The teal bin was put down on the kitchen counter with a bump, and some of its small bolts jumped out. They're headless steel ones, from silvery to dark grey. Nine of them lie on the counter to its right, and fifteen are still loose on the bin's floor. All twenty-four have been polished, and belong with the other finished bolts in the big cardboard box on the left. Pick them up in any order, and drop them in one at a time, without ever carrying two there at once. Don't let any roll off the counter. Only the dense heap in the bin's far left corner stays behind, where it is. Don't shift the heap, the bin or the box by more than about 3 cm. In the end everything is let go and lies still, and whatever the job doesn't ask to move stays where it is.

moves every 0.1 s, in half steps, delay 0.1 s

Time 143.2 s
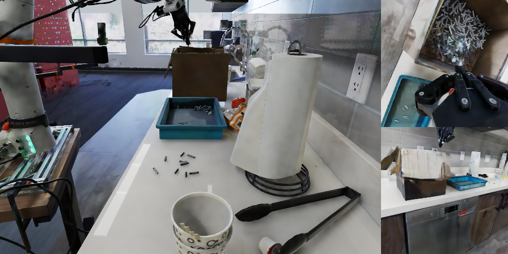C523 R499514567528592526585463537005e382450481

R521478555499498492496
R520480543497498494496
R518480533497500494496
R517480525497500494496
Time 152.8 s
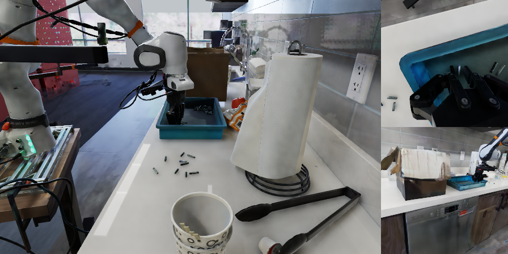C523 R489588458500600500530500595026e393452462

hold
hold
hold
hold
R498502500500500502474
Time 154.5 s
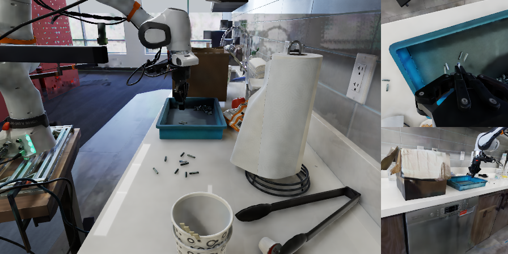C523 R494567474504600503528496596005e385448464

R487392629505504493496
R489398628507504493496
R491400628507504493496
R494400629509504492496
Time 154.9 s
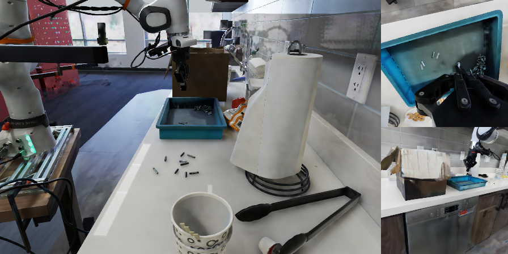C523 R495553494509599507528491596005e380446466

R494400629508504490496
R494400629510506490496
R494400629510506490496
R494400629510506490496
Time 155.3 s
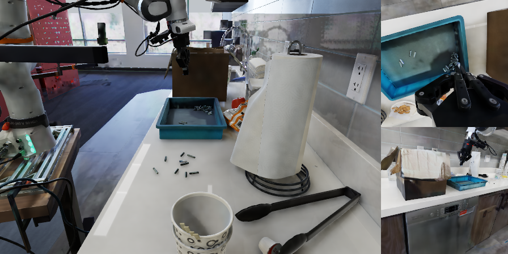C523 R498541515516598512527484595005e378445469

R495400627510504490496
R498400629509504492496
R500404628509504492496
R506408627507504493496
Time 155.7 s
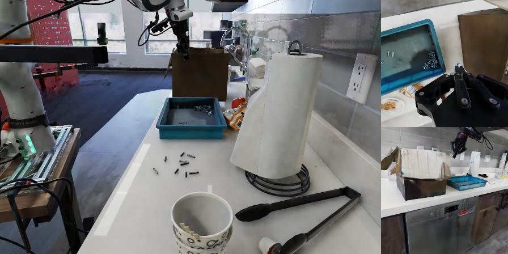C523 R498528536523596519525475594005e377445472

R509414626504504491496
R513432614502506491496
R513448603501506494496
R513460589501506496496
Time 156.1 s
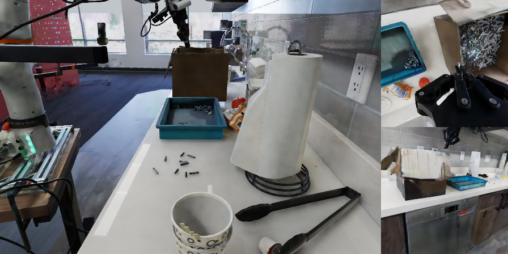C523 R499516555527593524524469592005e379447476

R514470585499506496496
R515476579499506496496
R512480573499504496496
R509484561
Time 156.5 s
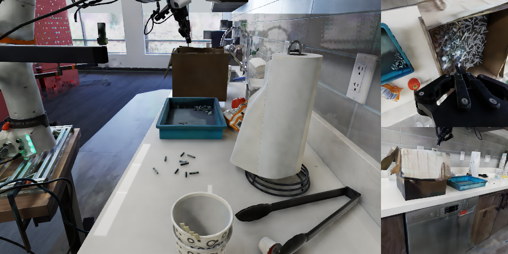C523 R501513569530592527523466591005e383450481

R509486549498504498496
R507486537498506498496
R506486529496506499496
R502486522496506499496
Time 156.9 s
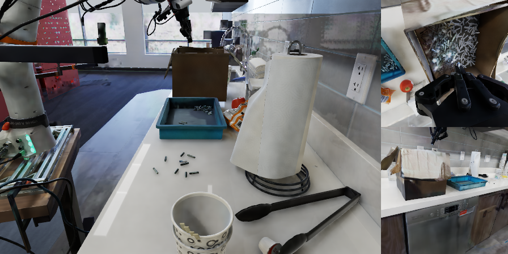C523 R502512578531591528522464591005e387454485

R499486518496506499496
R499486516496506499496
R499486514496504499496
R498486513496504499496
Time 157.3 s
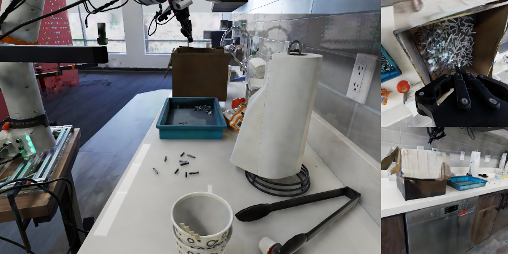C523 R503512582532591528523464590005e389455487

R498488509496504499496
R496488503496506499496
R496488499496506499496
R495486495496506499496
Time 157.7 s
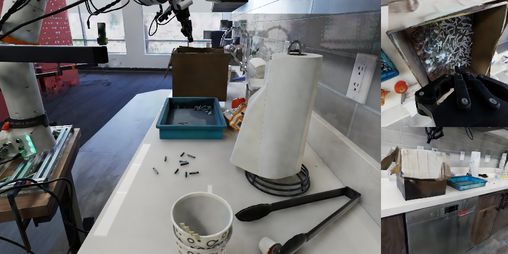C523 R503512584532590529522464590005e390456488

R495486493496506499496
R495486493496504499496
R493486493496504499496
R493488495
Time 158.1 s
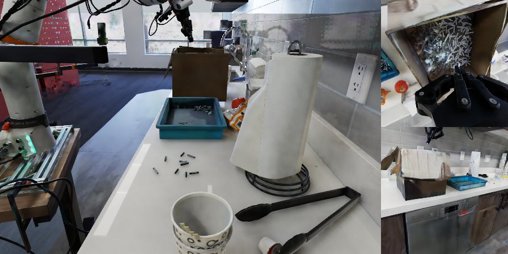C523 R503512584533590528523464590005e390457488

R493490495
R493494495
R495496495
R495498495
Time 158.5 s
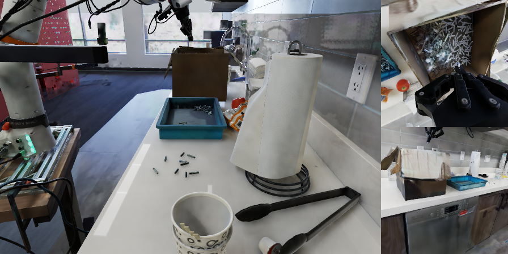C523 R503511584533591526524465591005e389457488

R495498495
R495498495
R497500496
R497502496
R497504496
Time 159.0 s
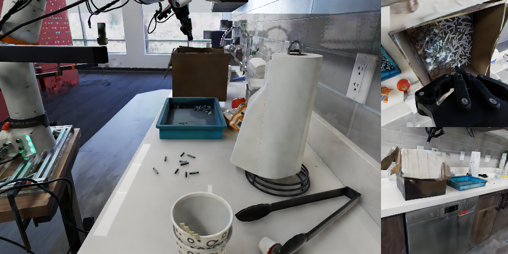C523 R503510583533591526524465591005e389456488

R497504496
R497504496
R497502496
hold
hold
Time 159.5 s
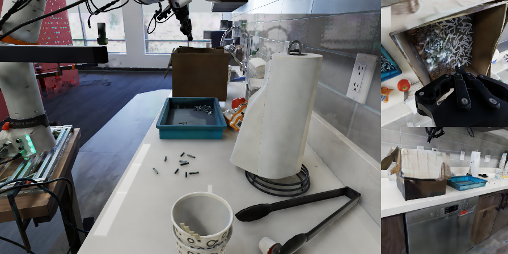C523 R502511583533591526524465591005e389456488

hold
hold
hold
R504502501
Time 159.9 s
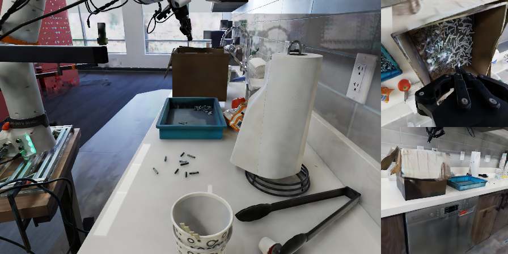C523 R502511583533591526524466591005e389456488

R504502501
R505500495500500502516
R504500487498500502516
R505502460497500505514
R504504434495500507505
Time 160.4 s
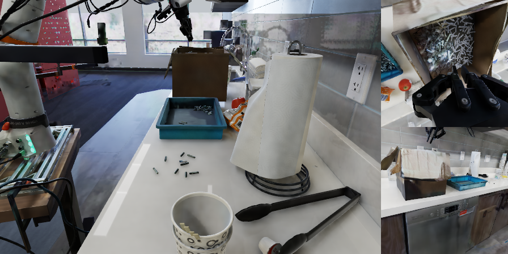C523 R503511582533591526525466591018e389456487

R502510412496500509500
R498514401496498509500
R492516404496498509500
R489526407496496509500
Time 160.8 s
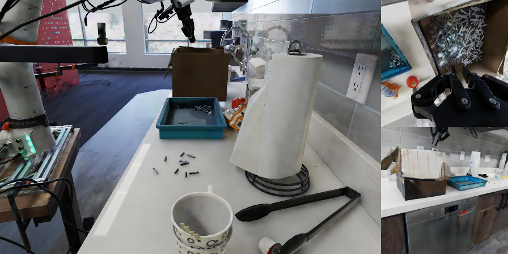C523 R505512570531592523527468591021e388454483

R485532411496496509500
R486536417498496509500
R489540419498498509500
R493540420498498509500
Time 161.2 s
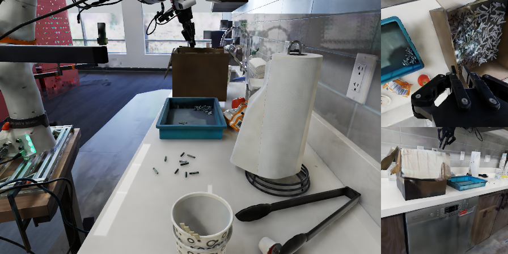C523 R505517556528594519528473592021e385451479

R496538425500498508500
R498538425499496506500
R500538425499496506500
R501536429499496506500
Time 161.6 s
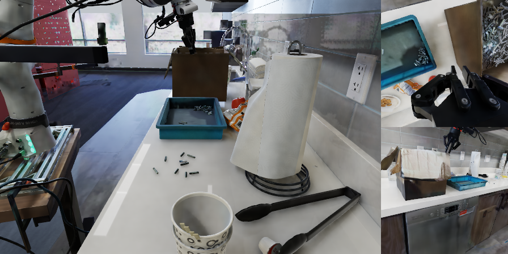C523 R505524542523596516530477593021e384449475

R503536428499498506500
R503536428499498506500
R503536430499498506500
R503536430499496506500
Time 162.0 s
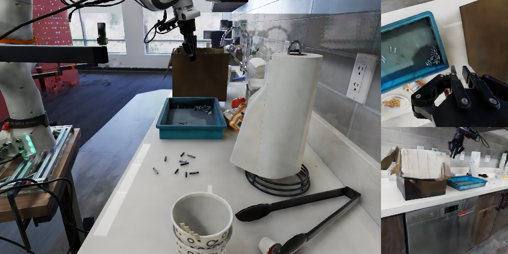C523 R505531529519597513531481593021e384448473

R505536428499496506500
R504534432499496506500
R505534430499498506500
R505536430499498506500
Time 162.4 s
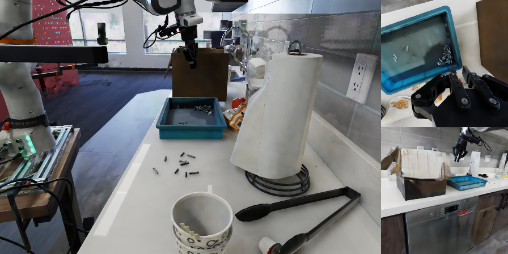C523 R506537517515598511532485594021e384448471

R506534432499498506500
R507536431499498506500
R509538431499496506500
R512538433499496506500
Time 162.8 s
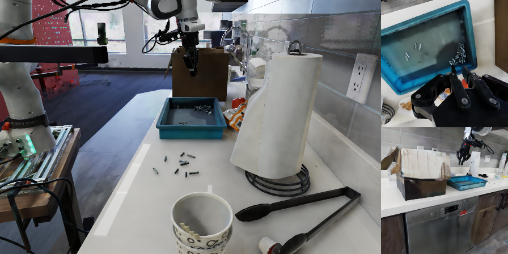C523 R506543504512599508533489594021e385448469

R514542432499496506500
R516544432499498506500
R518546435499498506500
R520548433499498506500
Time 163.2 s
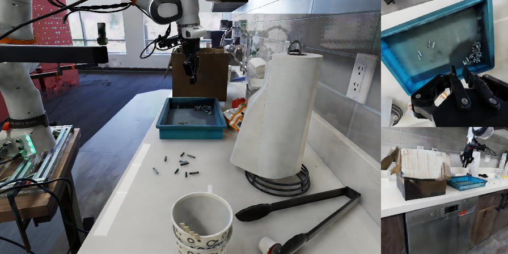C523 R505549491509599505534492594021e386449466

R522550433499496506500
R524550434499496506500
R524554434499496504500
R527556436499498504500
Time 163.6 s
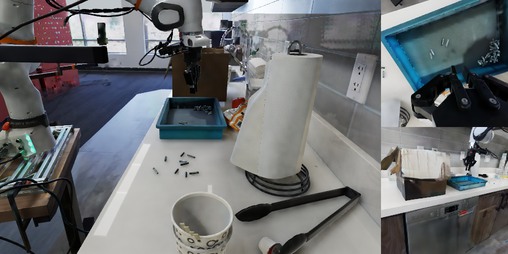C523 R505555479505600503534495594021e389450465

R527556438499498504500
R530562442498496502500
R532564445
R534562453498496500500
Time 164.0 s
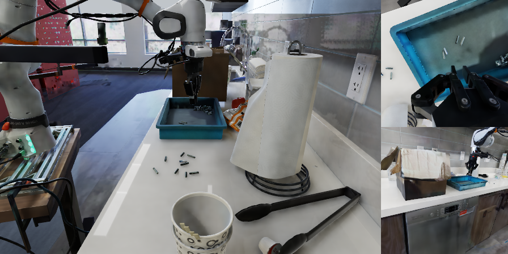C523 R505563468501600501535498594021e393452463

R532552465
R530548478
R532540488
R531536494
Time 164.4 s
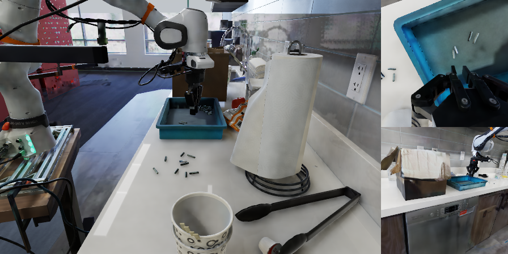C523 R505571462499600500535500594021e396455462

R530532496500496498500
R528530497
R528528497
R530526496
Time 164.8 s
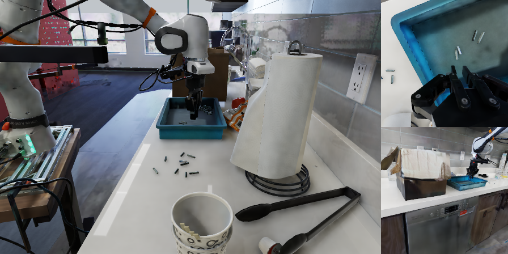C523 R505575460499600500535500594021e398456462

R530526496
R530524496
R530518498
R529512501
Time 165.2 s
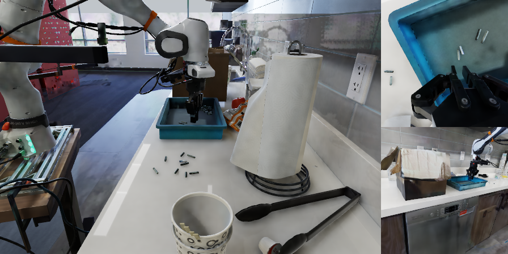C523 R505578459498600500535501594021e400457461

R529508503
R529506505
R529506505
R527506505
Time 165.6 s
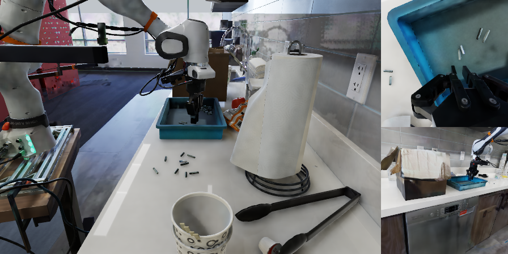C523 R506578459499600500534501594021e400458461

R521506504
R515504505
R509502504
R503500504
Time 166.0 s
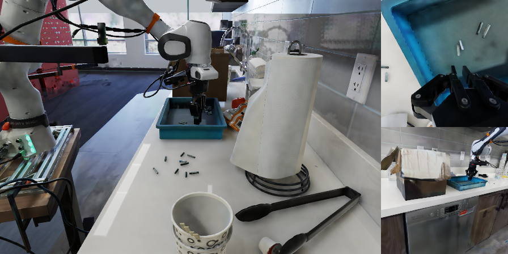C523 R509579459500600500533500594021e402459462

hold
R494496501
R494496501
R494496501
R494496501
R494496501
R494496501
R494496501
R494496501
R476516511
R455534521498502502500
R455542521
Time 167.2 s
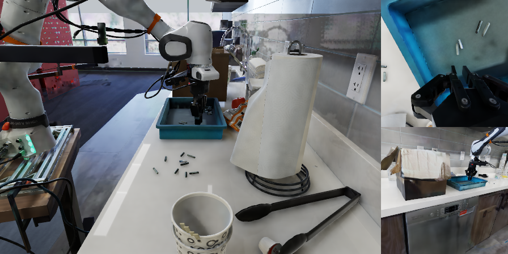C523 R509580460500600500533500594021e403460462

R462542515
R477532506
R488524500
R494516499499504496500
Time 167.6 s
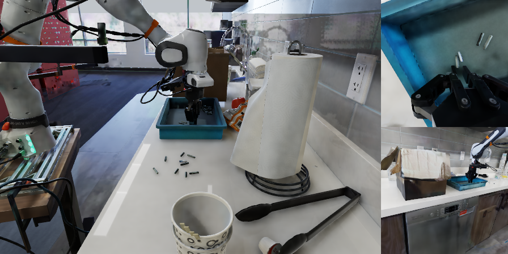C523 R504586462498600500532501595021e402460463

R498512498499504496500
R500510498
R500508500
R500508500
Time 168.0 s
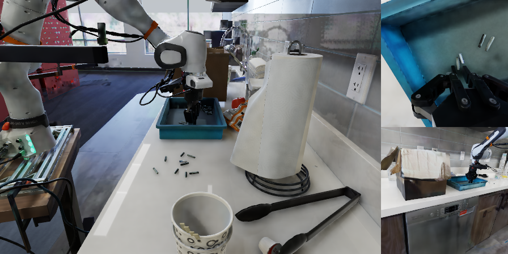C523 R504587462498600500532501595021e402460463

R500508500
R500506500500504498480
R498504500500502498480
R500500500500502498483
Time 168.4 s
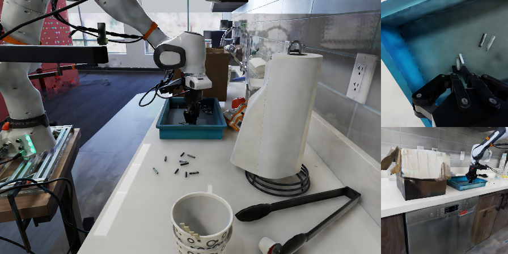C523 R504587462499600500534500594012e402460463

R498500498500500500493
R498482500500500500495
R498462500500500500495
R497426517500500500495
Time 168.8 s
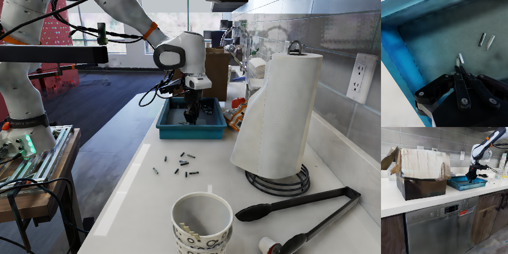C523 R504587462500600500534500594005e402459463

R496394533
R490372565502500500495
R488362588504498499495
R487366606504498497495
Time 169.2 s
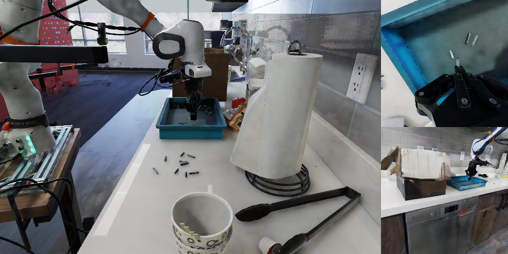C523 R505576468503600501535498594005e397455463

R486376612506498497495
R488388618505498495495
R490398620505500495495
R490404622507500495495
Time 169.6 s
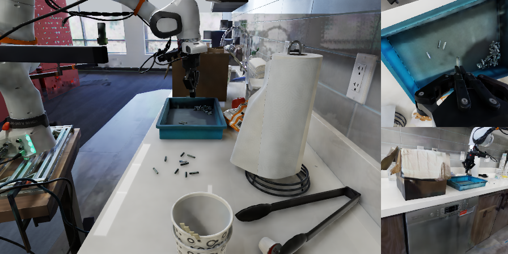C523 R504558486508600505534493594005e388450466

R493406625507500495495
R493406625509500494495
R495406627509500494495
R496406629509500494495
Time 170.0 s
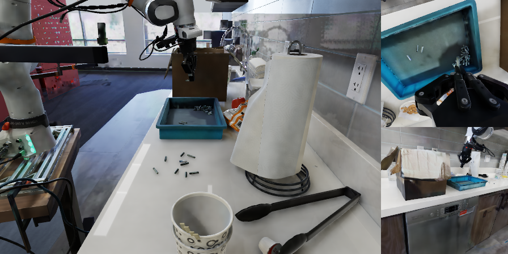C523 R504546506514599509533486593005e383448469

R496408629509500494495
R496408629509498492495
R498408629509498492495
R500408628509500492495
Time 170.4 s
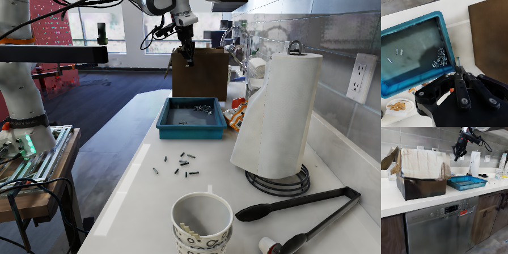C523 R503534526520597515532479592005e381447471

R502408628509500492495
R503420611507500493495
R506432597503500495495
R512442583501500496495
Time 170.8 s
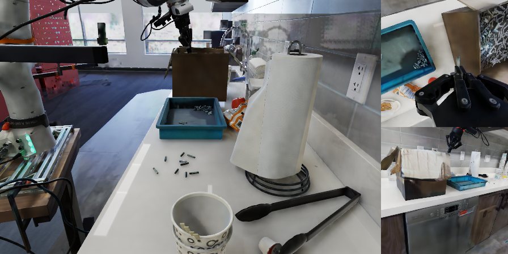C523 R501521546526594522530471591005e379447474

R516464554
R517474558498500498495
R518478566498500498495
R517478578498500498495
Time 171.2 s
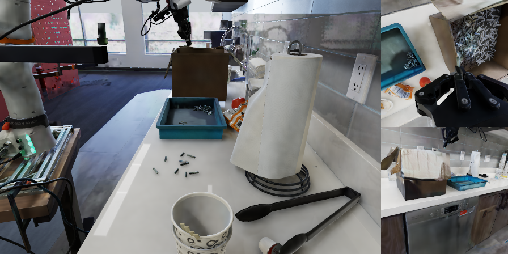C523 R501514556529593524530467590005e380448476

R515480591500500498495
R515486589500500498495
R517490580
R520494563498500498495
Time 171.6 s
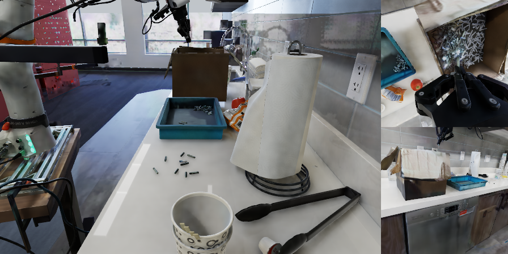C523 R500512569531591527529464589005e383450480

R522496553
R520498541
R518498533
R517500527496500499495
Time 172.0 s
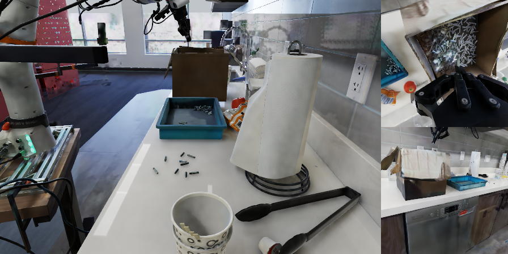C523 R500511577532591528528463589005e385452484

R517500523
R514500520
R514498520
R514498522
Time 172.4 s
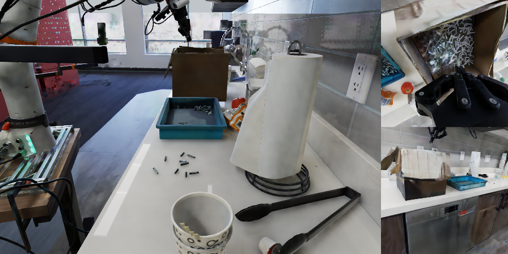C523 R501511581533590528528462588005e387454485

R515500515
R516500509
R515502503
R514500499
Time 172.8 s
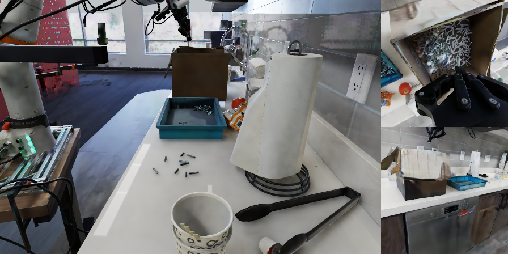C523 R501511583533590529527462588005e387454487

R512500498494502501495
R512500498494502501495
R510498500
R509496502
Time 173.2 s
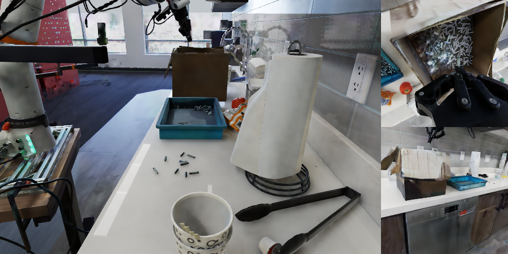C523 R502512583533591527528463589005e388455487

R507494503
R502496502
hold
hold
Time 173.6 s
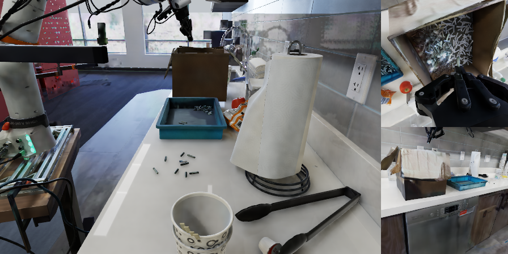C523 R503511583533591526528464589005e389456488

hold
hold
R498500490498498500516
R499500482496496503516
R499500453494494503514
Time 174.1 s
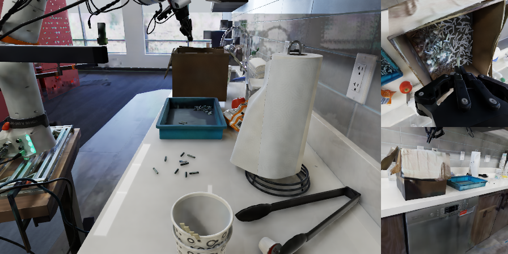C523 R503511583533591526528464589011e389456488

R500500425493492503505
R499498429494492503500
R492500416495490505500
R483506408495490505500
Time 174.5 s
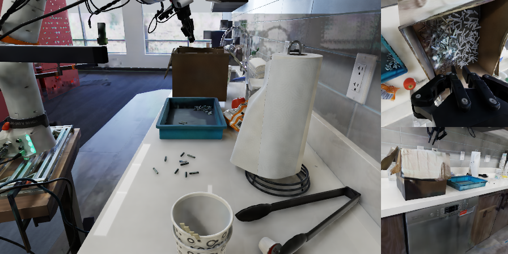C523 R505512577532592523527468591021e390456486

R477512399495488507500
R473520391495488507500
R473528387495488507500
R471534389495488507500
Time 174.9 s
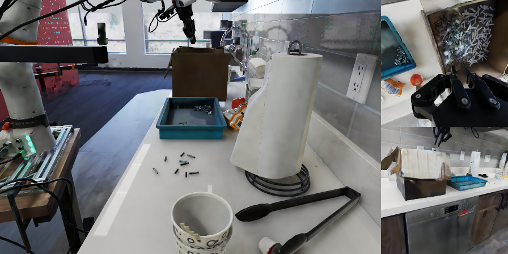C523 R506513564529593521525472593021e388453482

R470542394495488507500
R471546398495486507500
R471548402495486507500
R474548403497486507500
